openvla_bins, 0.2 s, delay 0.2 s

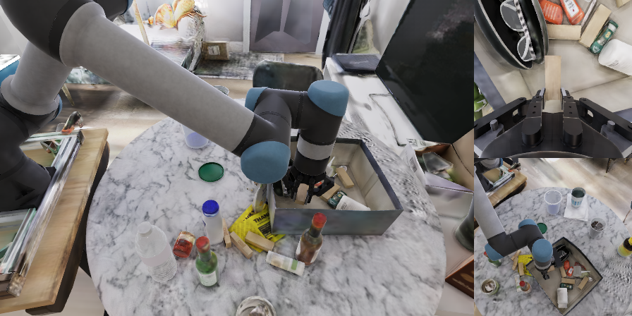R 169 100 659, -2 77 64, 94 23 -25, 23. Camera 623, 0 -72 -69

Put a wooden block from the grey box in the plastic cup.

127 124 126 125 126 127 40
